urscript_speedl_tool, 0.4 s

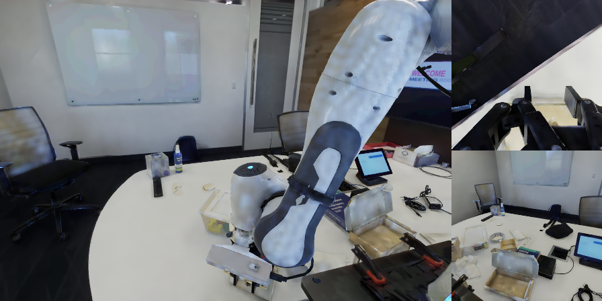R 61 540 421, 2 100 1, -91 1 41, 46. Camera 679, 1 36 93, 100 -2 0

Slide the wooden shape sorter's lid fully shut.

speedl(in_tool([-0.075, 0.001, 0.000, 0.00, 0.00, 0.00]), a=5)
rq_move(122)
